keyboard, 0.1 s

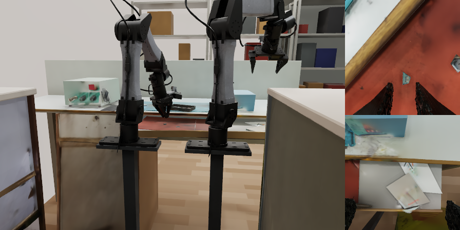R 374 45 1062, 4 88 48, 99 2 -12, 94. L -34 253 1157, 20 97 15, 58 0 -82, 26. Camera 300, 0 21 98, 100 0 0

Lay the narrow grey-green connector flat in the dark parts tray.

-
